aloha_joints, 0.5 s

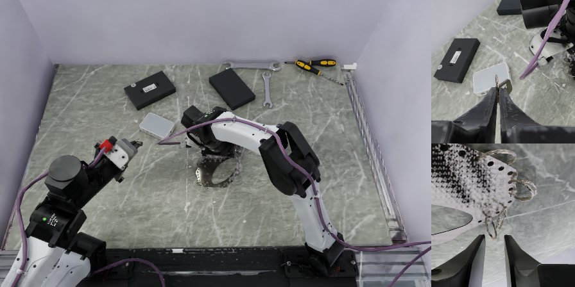R joints 45 127 97 -57 23 -34, 346 -82 35, 30 -25 -92, 93 -15 35, 18. L joints -20 26 31 -12 14 23, 231 185 260, 81 -57 -11, -57 -74 -36, 3. Camera -177 10 952, 51 -3 -86, -1 -100 3
[-0.355, 0.462, 0.548, -0.211, 0.251, 0.393, 0.03, 0.778, 2.220, 1.685, -0.993, 0.404, -0.601, 0.20]

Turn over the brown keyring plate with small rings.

[-0.358, 0.461, 0.553, -0.227, 0.257, 0.389, 0.00, 0.793, 2.259, 1.710, -1.015, 0.451, -0.604, 0.20]
